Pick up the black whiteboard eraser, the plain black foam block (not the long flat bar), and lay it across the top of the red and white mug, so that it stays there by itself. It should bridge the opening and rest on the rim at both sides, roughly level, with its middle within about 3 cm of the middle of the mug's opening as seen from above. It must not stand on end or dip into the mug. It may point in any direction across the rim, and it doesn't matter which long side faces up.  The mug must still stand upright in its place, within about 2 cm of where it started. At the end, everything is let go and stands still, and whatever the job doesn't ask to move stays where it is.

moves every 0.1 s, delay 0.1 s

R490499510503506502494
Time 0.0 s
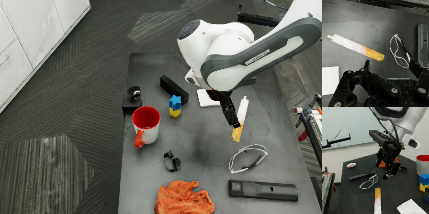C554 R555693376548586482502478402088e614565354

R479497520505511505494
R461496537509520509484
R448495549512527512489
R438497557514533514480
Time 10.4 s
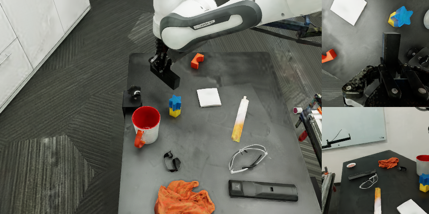C554 R500688424497600498425496434028e597582364

R499461465503501496490
R497480460503502496490
R495493458504503496490
R495498457504503496490
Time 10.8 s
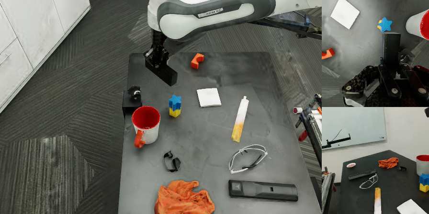C554 R496676414497600497427496432028e600578360

R495500458503503496490
R496502458503503496490
R496503458503503496490
R496503460504503497490
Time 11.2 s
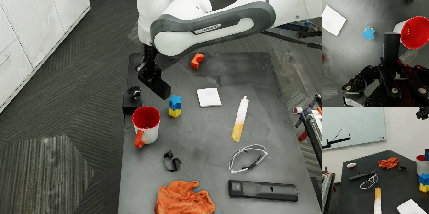C554 R490677400498600497427496432028e598578356

R496502462504503497490
R496501467504503498490
R497500473504503498490
R498499479504503498490
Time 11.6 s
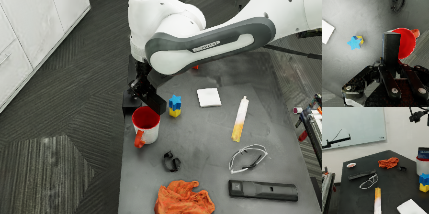C554 R487680388499600497427497432028e597579352

R499497486505503499490
R499497490505503499490
R499496493505503499490
R499496494505503499490
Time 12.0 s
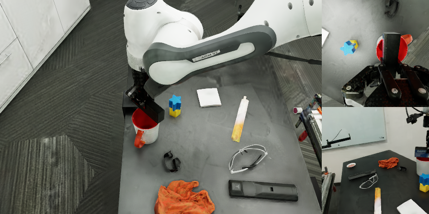C554 R485680382499600497426497432028e596579350

R499496495505503499490
R499496494505503499490
R499497494505503499490
R500496495505503499490
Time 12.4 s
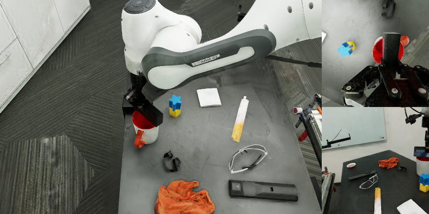C554 R484681379500600497426497433028e595580349

R501496498504502499490
R502495501504502499490
R502495503504503499490
R503495503504503499490
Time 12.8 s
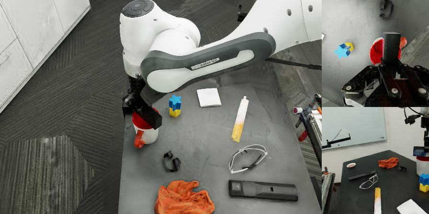C554 R484681377500600497426498432028e595580348

R503495503504503499490
R503495502504502499490
R503495501503501500490
R503496500
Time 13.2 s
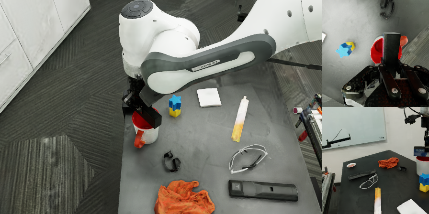C554 R483681378500600499425500434028e595580348

R504496501
R504497501
R504498501
R504500500
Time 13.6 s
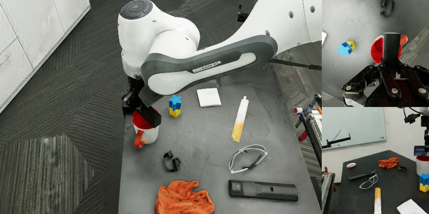C554 R483680378500600501425500434028e595580348

R504501499
R504502498
R502501499
hold
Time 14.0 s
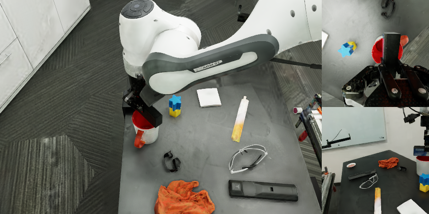C554 R484680378500600501425501434028e596579348

hold
hold
R498500500
hold
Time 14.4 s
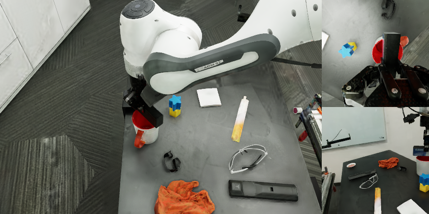C554 R485680378500600501425501434028e596579347

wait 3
R498504499
R497507497499499499490
R496510497
R495513497
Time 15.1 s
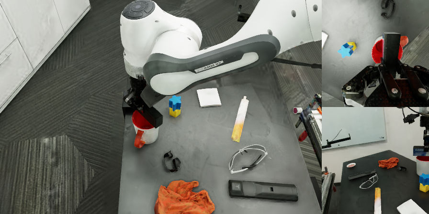C554 R485680378500600501425500434028e596579347

R494513498
R493513498
R493511499
R492509499
